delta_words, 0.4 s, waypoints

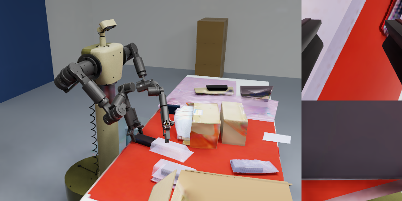R -80 882 1685, 31 93 -20, -55 0 -83, 72. L 101 816 1554, 8 66 -75, 7 -75 -66, 47. Camera 896, 0 34 94, 100 0 0

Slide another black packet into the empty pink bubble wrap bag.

R right 54 down 1 near 38 tipaway 0 close 41 L down 4 away 2 tipaway 0 open 2
